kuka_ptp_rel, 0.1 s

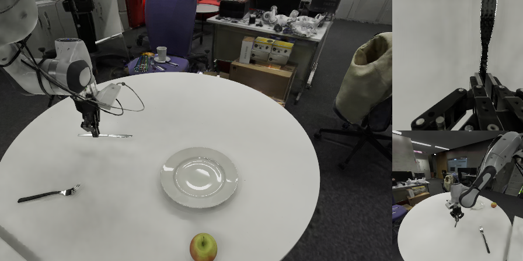R joints -4 33 22 -118 -20 147 -89, 547 189 58, -3 1 -100, -86 -51 2, 10. Camera 156 -454 610, 68 37 -63, 49 -87 2

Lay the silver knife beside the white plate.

PTP_REL {A1 0.30, A2 -0.25, A3 -2.37, A4 0.15, A5 2.11, A6 0.02, A7 7.27}
GRIP(0.0)
